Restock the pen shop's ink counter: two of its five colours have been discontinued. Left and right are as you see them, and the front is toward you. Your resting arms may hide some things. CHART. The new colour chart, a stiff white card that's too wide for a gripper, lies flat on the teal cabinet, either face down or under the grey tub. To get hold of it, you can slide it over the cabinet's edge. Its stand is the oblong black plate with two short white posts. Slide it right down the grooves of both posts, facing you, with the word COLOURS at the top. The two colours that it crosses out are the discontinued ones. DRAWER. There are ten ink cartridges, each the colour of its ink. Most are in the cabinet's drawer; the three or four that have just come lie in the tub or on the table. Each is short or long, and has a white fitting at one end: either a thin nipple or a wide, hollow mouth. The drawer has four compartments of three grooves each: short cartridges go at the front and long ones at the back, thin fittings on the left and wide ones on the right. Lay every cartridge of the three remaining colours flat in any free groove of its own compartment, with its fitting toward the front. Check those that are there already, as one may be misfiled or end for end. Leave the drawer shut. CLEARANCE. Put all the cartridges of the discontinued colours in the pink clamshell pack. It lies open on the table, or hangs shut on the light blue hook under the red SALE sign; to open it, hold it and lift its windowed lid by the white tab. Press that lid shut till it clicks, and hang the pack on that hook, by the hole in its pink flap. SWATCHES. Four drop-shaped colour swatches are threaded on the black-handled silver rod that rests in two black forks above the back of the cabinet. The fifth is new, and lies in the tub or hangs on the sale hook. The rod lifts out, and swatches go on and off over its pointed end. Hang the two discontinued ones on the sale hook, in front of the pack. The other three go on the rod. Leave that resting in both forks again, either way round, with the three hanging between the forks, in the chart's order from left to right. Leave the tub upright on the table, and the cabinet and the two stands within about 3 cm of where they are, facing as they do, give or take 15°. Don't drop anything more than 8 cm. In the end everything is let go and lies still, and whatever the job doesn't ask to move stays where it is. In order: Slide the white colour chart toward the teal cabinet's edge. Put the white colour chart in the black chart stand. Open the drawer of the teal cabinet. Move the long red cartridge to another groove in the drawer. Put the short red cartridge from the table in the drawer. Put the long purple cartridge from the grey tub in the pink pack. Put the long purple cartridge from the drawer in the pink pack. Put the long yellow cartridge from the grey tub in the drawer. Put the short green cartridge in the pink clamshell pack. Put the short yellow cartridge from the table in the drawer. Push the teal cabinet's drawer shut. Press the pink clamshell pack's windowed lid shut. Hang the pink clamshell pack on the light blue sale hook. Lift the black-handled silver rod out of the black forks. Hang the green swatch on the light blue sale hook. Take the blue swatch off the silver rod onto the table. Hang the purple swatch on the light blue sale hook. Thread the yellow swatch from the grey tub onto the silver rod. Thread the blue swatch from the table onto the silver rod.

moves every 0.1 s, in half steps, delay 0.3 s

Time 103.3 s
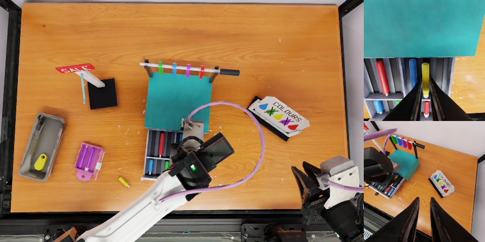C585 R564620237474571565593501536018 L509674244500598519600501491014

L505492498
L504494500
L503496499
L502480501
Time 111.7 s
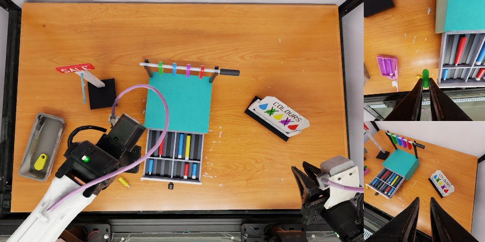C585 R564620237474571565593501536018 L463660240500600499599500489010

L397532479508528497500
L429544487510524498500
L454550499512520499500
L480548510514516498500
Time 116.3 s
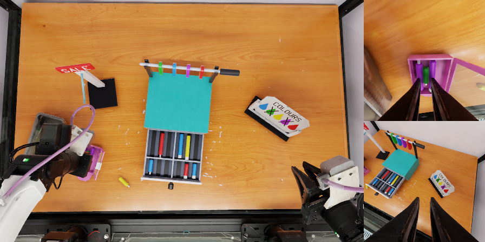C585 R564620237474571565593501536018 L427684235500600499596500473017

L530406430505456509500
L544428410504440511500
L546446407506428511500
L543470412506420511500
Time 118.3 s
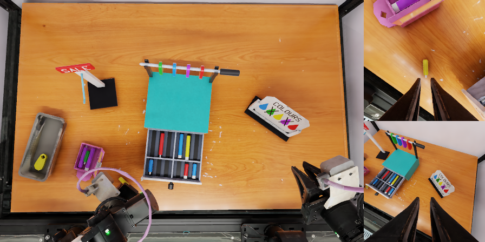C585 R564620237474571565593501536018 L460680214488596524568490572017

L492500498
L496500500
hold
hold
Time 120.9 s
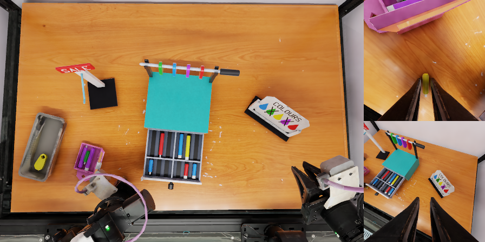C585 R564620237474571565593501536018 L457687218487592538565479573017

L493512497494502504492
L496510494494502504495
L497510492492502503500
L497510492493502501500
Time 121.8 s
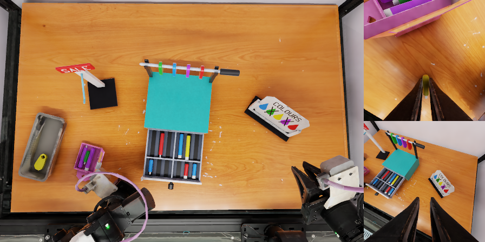C585 R564620237474571565593501536018 L456687219486591539566479572010

L509438495494508504500
L523406502497518503500
L552388517500536504500
L560390523502552510500
L564408523502564519500
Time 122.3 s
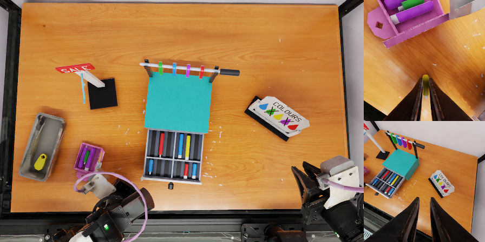C585 R564620237474571565593501536018 L456684219485591538567481572010

L563422525505570522500
L564438528507572528500
L567446531510572527500
L574456535512572526500
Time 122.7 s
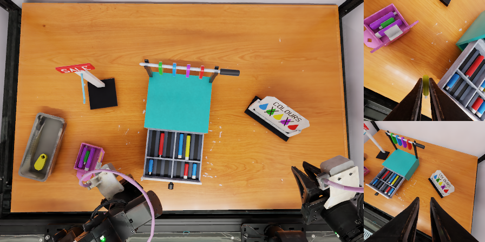C585 R564620237474571565593501536018 L466669224493590543580480556010

L579462539515574525500
L583476541516570523500
L586484542518568519500
L570494535517550510500
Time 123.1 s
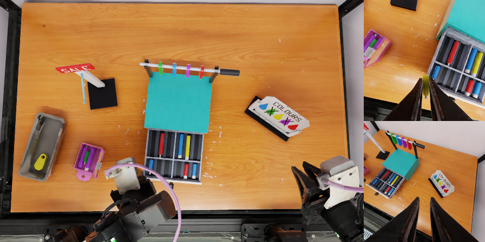C585 R564620237474571565593501536018 L475664227496589546596490527010

L556500526514536502500
L542492519512522497500
L529492513510512498500
L519494507507508499500
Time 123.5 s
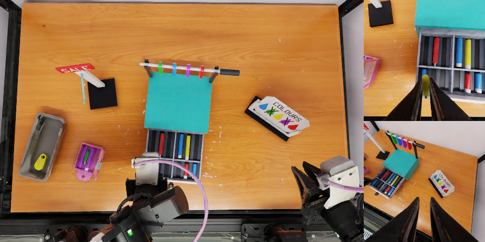C585 R564620237474571565593501536018 L483665231500587550600501498010

L514494504505504498500
L513492501503504497500
L513492501
L511494501
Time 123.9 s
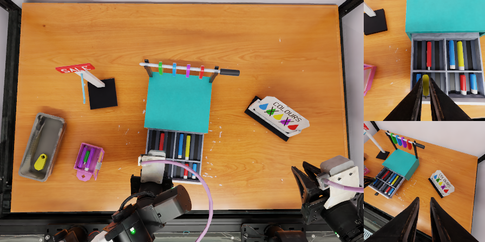C585 R564620237474571565593501536018 L485665233503585552600501493010

L508494502
L505494503
L503496503
L503496503
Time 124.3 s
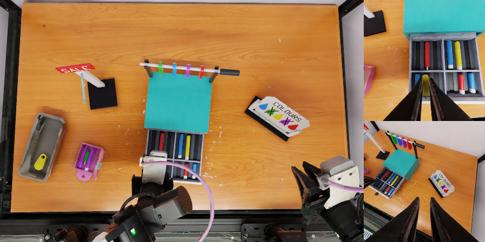C585 R564620237474571565593501536018 L486665233504585553600501491010

L504496502
L502496501
L502496501
L502496501
L502496501
L502496501
L502496501
L502496501
L502496501
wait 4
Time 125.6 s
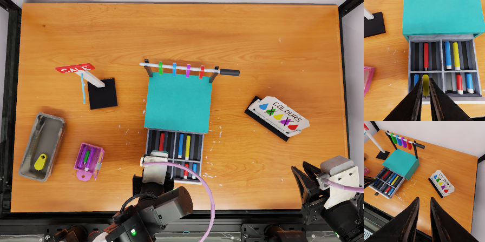C585 R564620237474571565593501536018 L487665233505584553600500491010

L498516499
L499532497
L497544497502500501500
L494558495
L491554491
L494538495
L495522491
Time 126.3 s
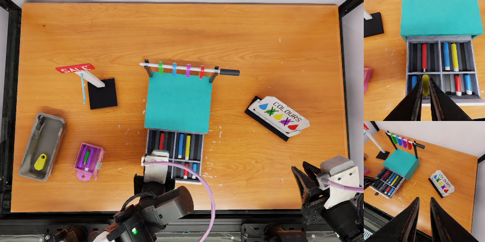C585 R564620237474571565593501536018 L488666234506584554600499491010

L494520484
L489522477
L486522474
L484520482
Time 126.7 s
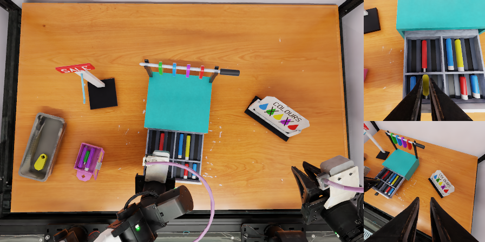C585 R564620237474571565593501536018 L488669233506584554600499490010

L484516488
L484514492
L484514492
L484514492500496500508
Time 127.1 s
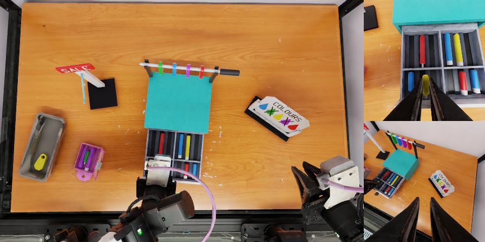C585 R564620237474571565593501536018 L489670231506584554599500489010

L484514492499496502508
L487510494500498500506
L496502498
hold
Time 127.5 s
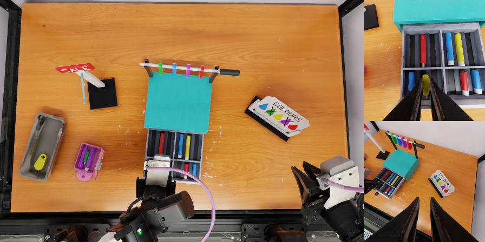C585 R564620237474571565593501536018 L488672231505584554599500490014

hold
hold
hold
L499478497
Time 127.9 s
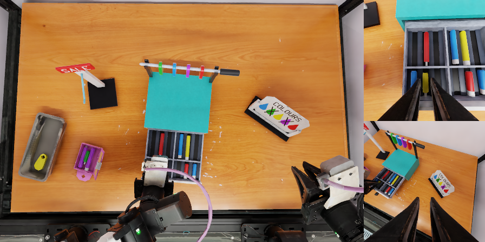C585 R564620237474571565593501536018 L487672230505584555600500491017

L499458497
L504434495496502500518
L513416495493502501518
L532424488487506500512
L534446478480508504500
L530472470475510506500
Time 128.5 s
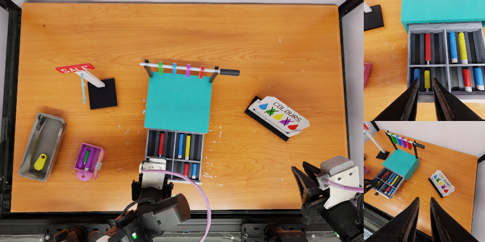C585 R564620237474571565593501536018 L486668230505584555600500491029

L525490470473510510500
L519502474475508511500
L517504477478506510500
L518502480481506507500
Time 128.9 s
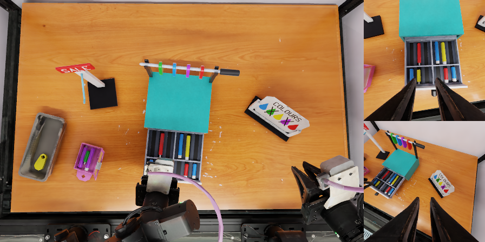C585 R564620237474571565593501536018 L492657229509585551599497488035

L522500481482506505500
L524500482482506505500
L524500482482506505500
L520500485485506504500
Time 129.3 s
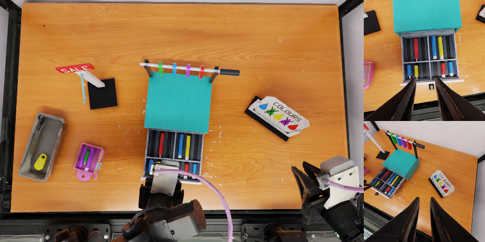C585 R564620237474571565593501536018 L493656226507589545599499485035

L515502487488504503500
L511504490489504504500
L510504493490502502500
L511504494490502502500
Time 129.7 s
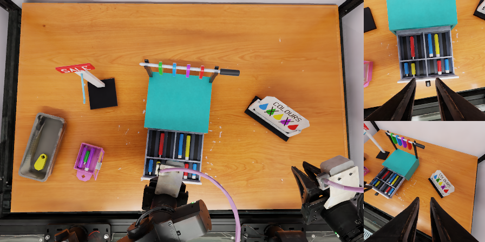C585 R564620237474571565593501536018 L496655225507591541599499484035

L511504494492502503500
L511504496492502503500
L510504498495502502500
L503504497
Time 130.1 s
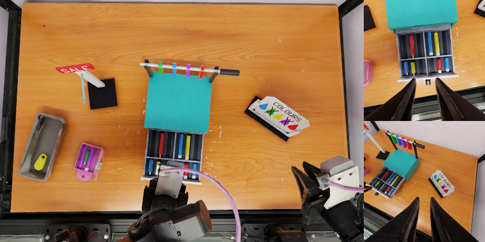C585 R564620237474571565593501536018 L496656224507591540599500483035

hold
hold
hold
hold
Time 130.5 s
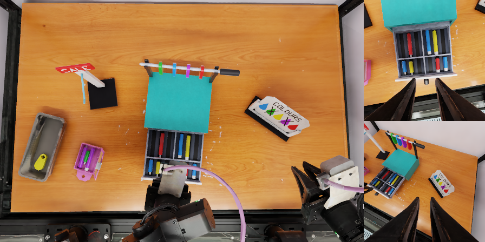C585 R564620237474571565593501536018 L497656224507592537598500483035

hold
L499514488509496500500
L498530477519494498500
L495554458530488496500
L488572450542482495500
L492572470541480488500
L500566496537478482500
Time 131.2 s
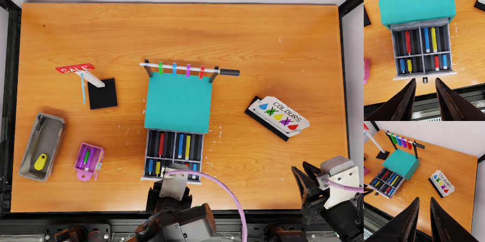C585 R564620237474571565593501536018 L497659221506592539598501482035

L505550533528480482500
L504540557521482488500
L505522584516488490500
L503508607512492492500
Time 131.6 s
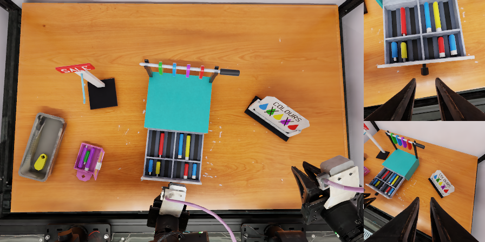C585 R564620237474571565593501536018 L496671212504586550599504484035

L500504623511498496500
L504502630509502500500
L514498632509504500500
L524490634508506497500
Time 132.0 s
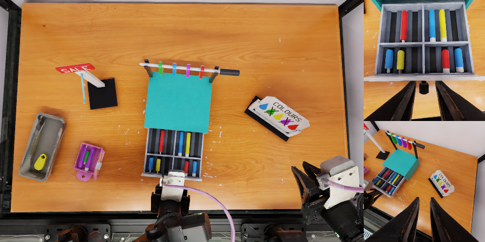C585 R564620237474571565593501536018 L497675223505584554600500492035

L525486622509506495500
L525486608510506493500
L524486586510506493500
L522486572508506493500
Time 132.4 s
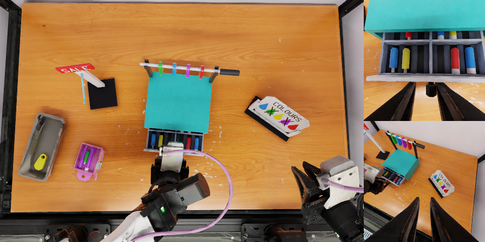C585 R564620237474571565593501536018 L496676241502584554600502493035

L520486562508504493500
L519486559508504493500
L518486546510502492500
L516486536510502492500
